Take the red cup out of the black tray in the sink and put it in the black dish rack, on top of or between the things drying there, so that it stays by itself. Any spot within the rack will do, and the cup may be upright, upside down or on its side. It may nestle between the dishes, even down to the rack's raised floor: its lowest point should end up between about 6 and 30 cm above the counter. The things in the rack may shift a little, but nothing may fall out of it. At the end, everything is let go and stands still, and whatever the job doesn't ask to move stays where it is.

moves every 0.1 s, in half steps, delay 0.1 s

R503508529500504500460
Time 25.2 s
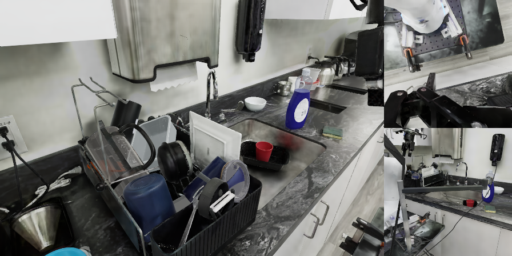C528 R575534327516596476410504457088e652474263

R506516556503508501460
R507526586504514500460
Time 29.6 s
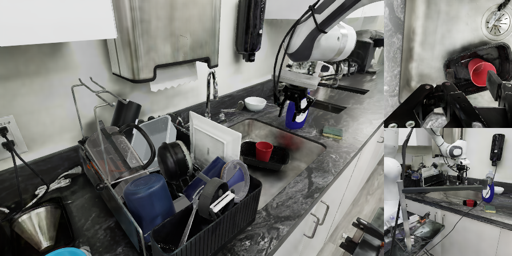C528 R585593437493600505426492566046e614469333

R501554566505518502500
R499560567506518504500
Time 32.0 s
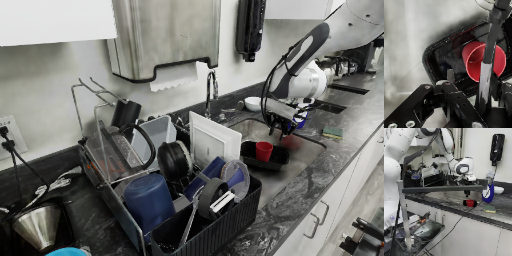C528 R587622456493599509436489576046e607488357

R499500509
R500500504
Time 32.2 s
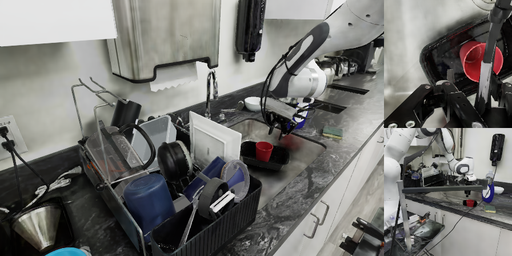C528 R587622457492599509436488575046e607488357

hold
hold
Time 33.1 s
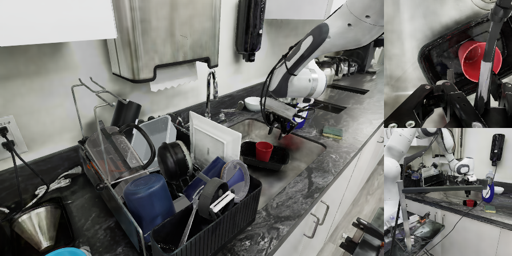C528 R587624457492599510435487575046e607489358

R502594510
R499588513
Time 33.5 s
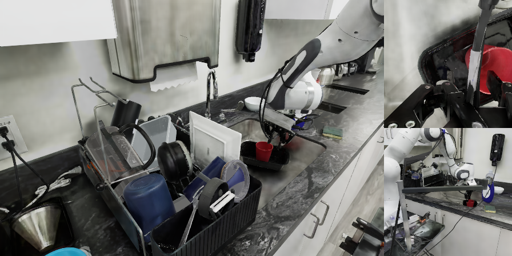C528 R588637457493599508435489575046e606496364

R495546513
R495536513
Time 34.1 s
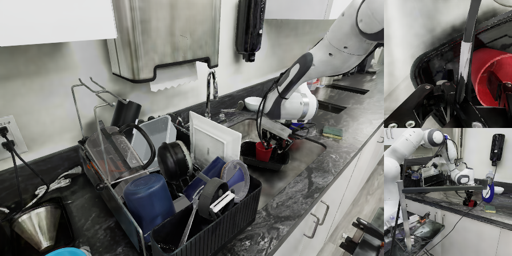C528 R587645459492599508435489575046e605503368

R498522505
R498520505
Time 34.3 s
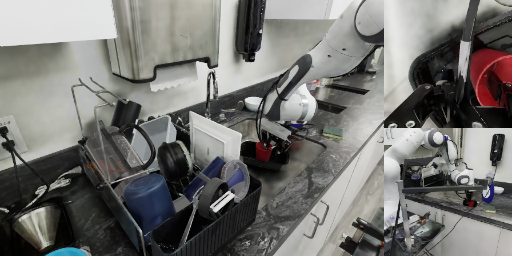C528 R587646459492599508435489575046e605504368

R498514505501500502460
R500508504501500502460
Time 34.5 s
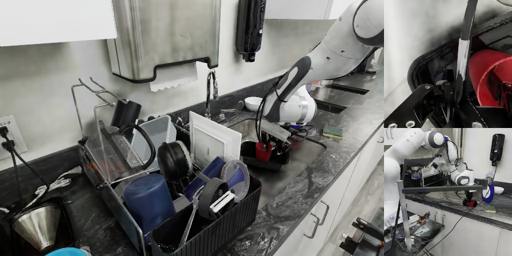C528 R586647459492599508435489575044e605505369

R500504504500500500460
R499500503500500500467
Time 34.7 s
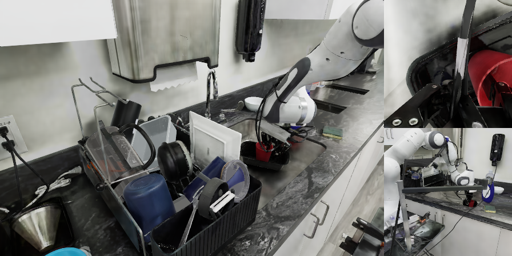C528 R587648459492599508435489575025e605505369

R499500503500500500476
R498500501500500500486
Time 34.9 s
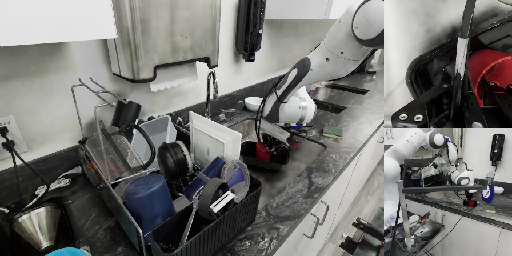C528 R586648459492599509435488575006e605505369

R500500500500500500495
hold
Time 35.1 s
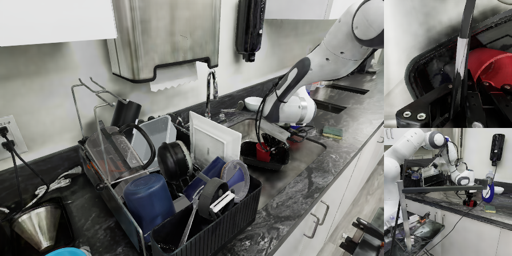C528 R586647460492599509435488575004e605505369

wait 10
R499472498
R498442496
R497396493
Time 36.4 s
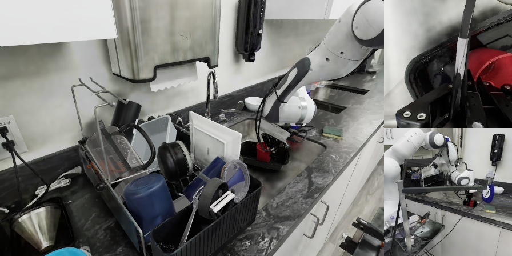C528 R586647460492599509435488575004e605504369

R494356485
R493330468
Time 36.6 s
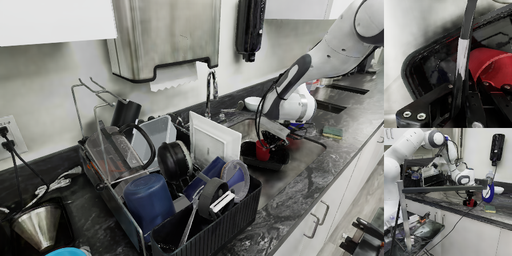C528 R585640462491599510435486575004e606501367

R499364460
R499364449496500495497
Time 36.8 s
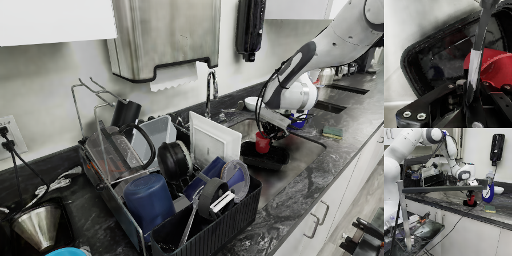C528 R584629462490599511435485574004e606495363

R496366437496502495497
R491354430496504495497
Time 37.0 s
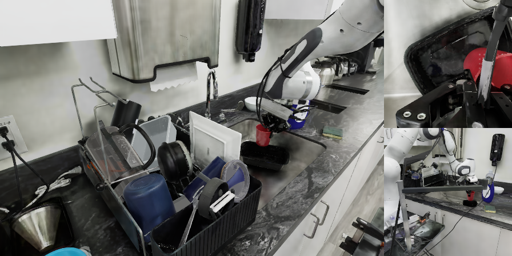C528 R583621461490599511434485574004e607489358

R485342422496504495497
R491378430496504495497
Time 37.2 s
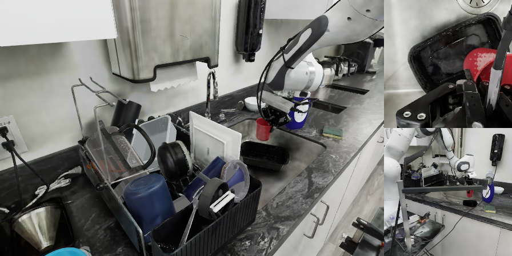C528 R581611458489599511434485573004e607484353

R491378426496504495497
R488380417497506497497
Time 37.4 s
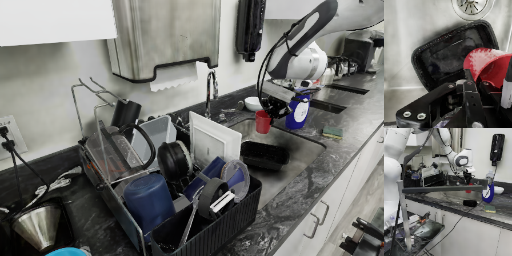C528 R579602455489599511434485573004e608479348

R480370409498506496497
R469362398498506496497
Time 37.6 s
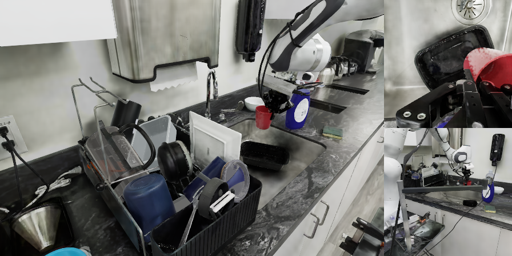C528 R577594451489599511434484573004e609475342

R464358390498506496497
R461364382499506498497
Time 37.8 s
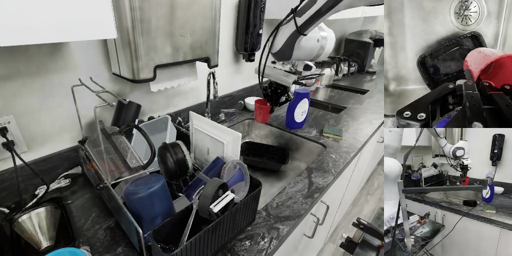C528 R572585446489599511434484573004e610470335

R459372378499506498497
R457384373499506498497
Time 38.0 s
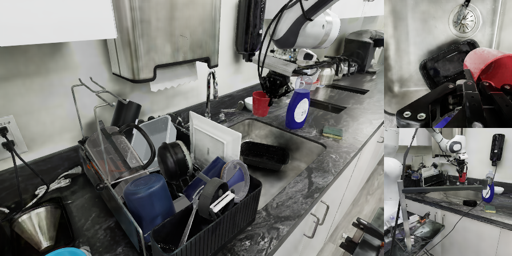C528 R568575440488599512434483573004e613467327

R453392368499506498497
R448402366499506498497
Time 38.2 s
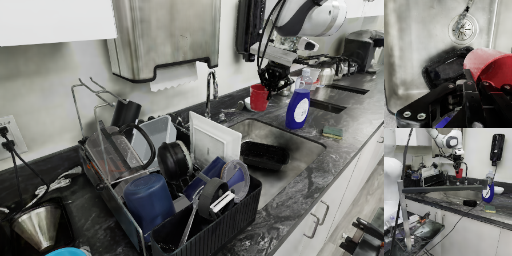C528 R563567432488599512434483573004e615464320

R443408366501506497497
R450424378501506497497
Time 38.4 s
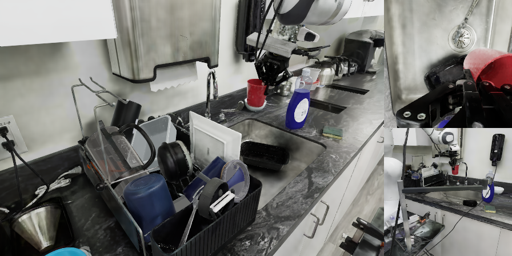C528 R557560424487598512434482573004e617462313

R457438390501506497497
R466448401501508497497
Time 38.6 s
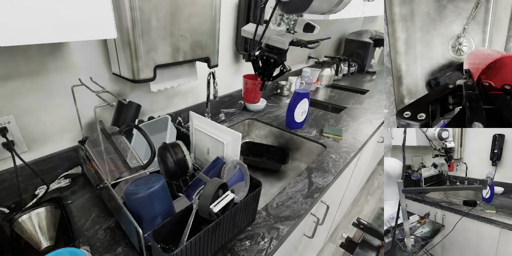C528 R551555416486598513434481573004e619461308

R485466426500508496497
R482470430500508496497
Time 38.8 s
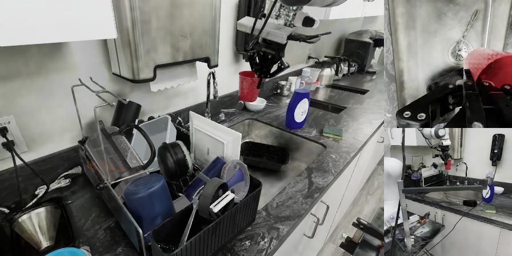C528 R547552411486598513435481573004e620461304

R477470427500506496497
R467468419501506497497
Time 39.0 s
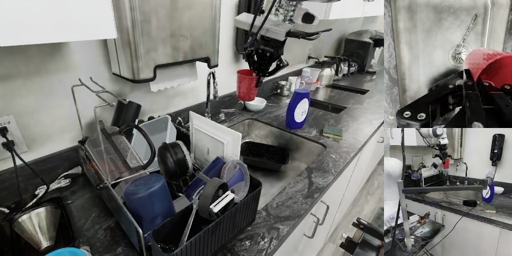C528 R545550407486598513435481573004e621461302

R477472432501506497497
R476474430501506497497
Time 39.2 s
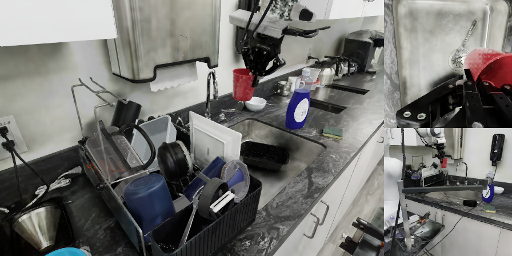C528 R540548403486598514435480573004e622461300

R475474428500508496497
R466474421500508496497
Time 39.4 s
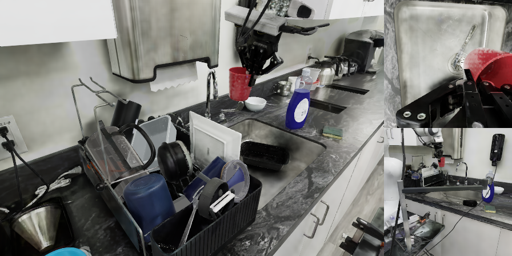C528 R537547399485598514435480573004e622460299

R475478434500508496497
R473480433501506497497
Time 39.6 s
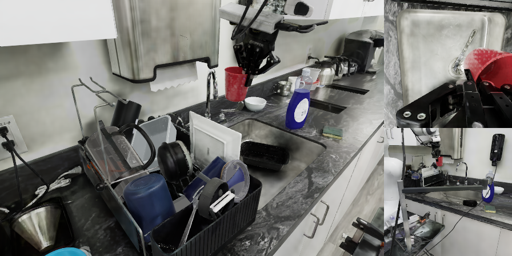C528 R533545394485598514435480573004e622461297

R470482432501506497497
R461482425501508497497
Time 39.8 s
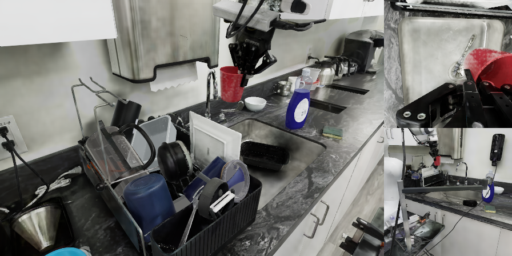C528 R530544390485598514435480573004e623461296

R472486438500508496497
R468488437500508496497
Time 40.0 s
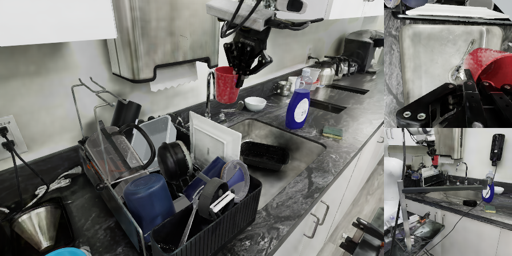C528 R525544385485598514435479573004e622461295

R466488438501508497497
R459486437501508497497
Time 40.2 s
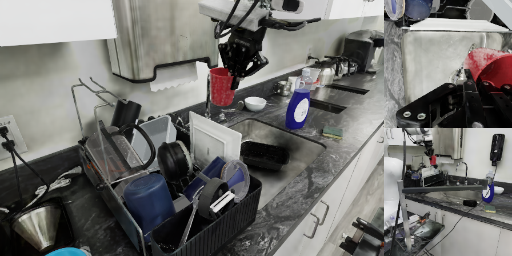C528 R522544381485598514435479573004e622461294

R471486449503506497497
R472486457503506497497
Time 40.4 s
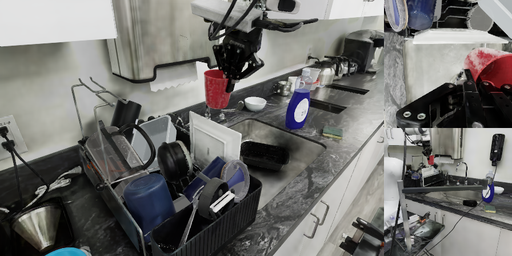C528 R518544376485598514435479573004e622461294

R477488466503506497497
R477490470501508497497
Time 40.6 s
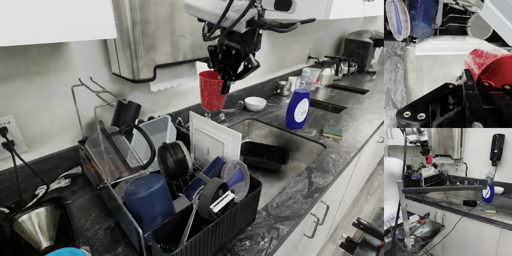C528 R516543373485598515435479573004e622461294

R479492474501508497497
R483492479500508496497
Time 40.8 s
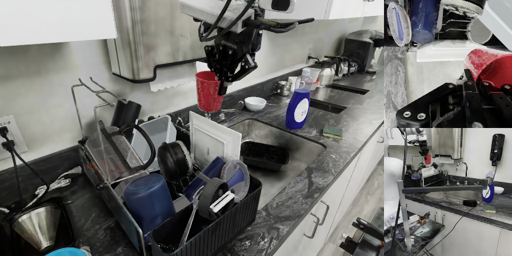C528 R514543371484598515435479573004e621461293

R485494484500506496497
R487494488500506496497
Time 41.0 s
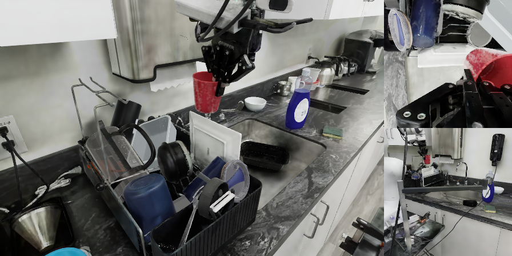C528 R512543369484598515435479573004e621461293

R489496489500506496497
R489496489500506496497
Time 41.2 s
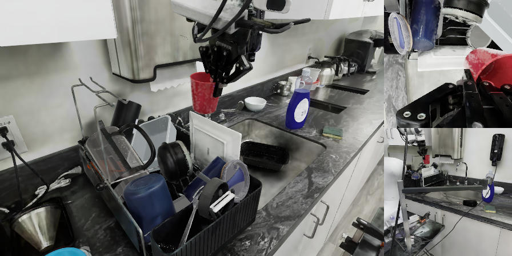C528 R511543369484598515435479573004e621461294

R488494487500506496497
R491494489500506496497
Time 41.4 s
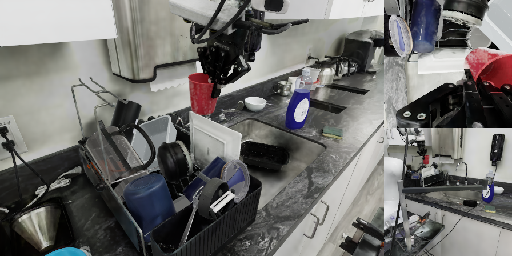C528 R510543368484598514435479573004e620461294

R495494493502508495497
R500494496502508495497
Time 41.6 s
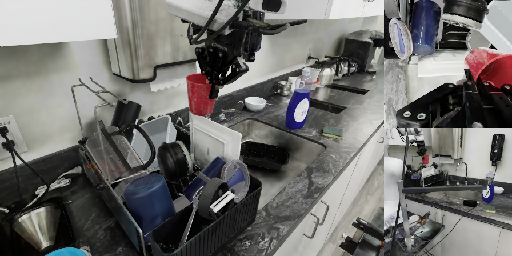C528 R509543367484598515435479573004e620461294

R504492498500506496497
R504492500500506496497
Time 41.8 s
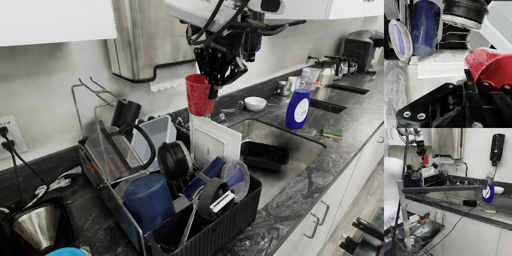C528 R509544367485598515435479573004e620461294

R504492500500506496497
R504492500500506496497
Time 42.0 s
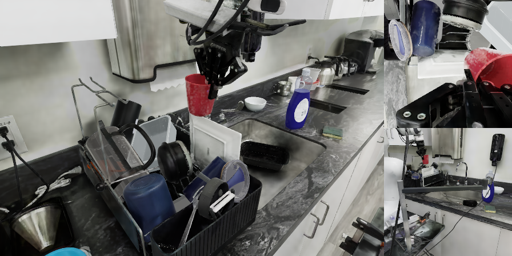C528 R509543367485598515436479573004e620461294

R504494500501506497497
R502496499
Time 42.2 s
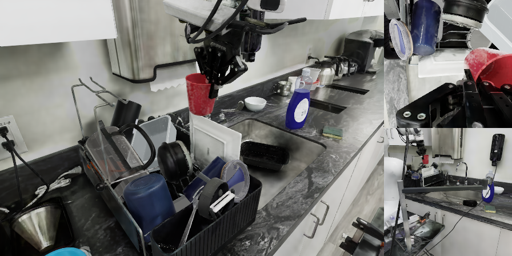C528 R509543367486598515436479574004e619461294

hold
hold
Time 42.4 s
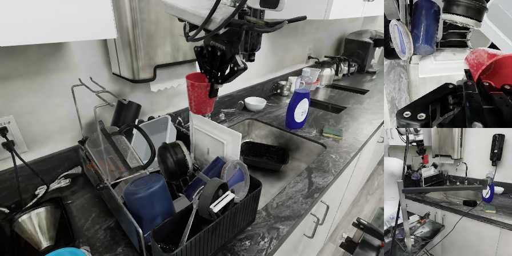C528 R509543367487598516437479575004e620461294

hold
hold
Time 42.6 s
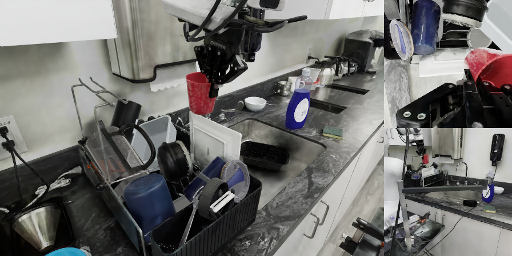C528 R509543367487598516437479575004e620461294

hold
hold
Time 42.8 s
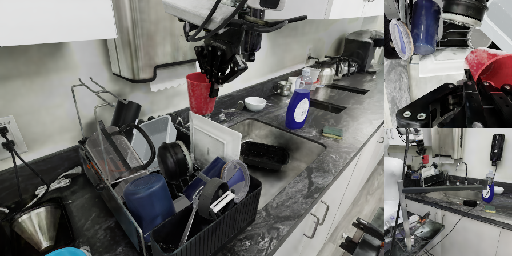C528 R509543367487598516437479575004e620461295

hold
R486518486
R470534473
R468564474
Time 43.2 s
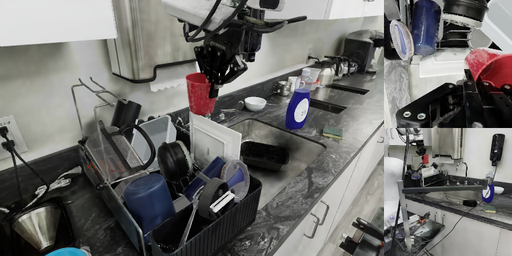C528 R509544365487598515437480575004e619461295

R470586480
R479580491502502504497
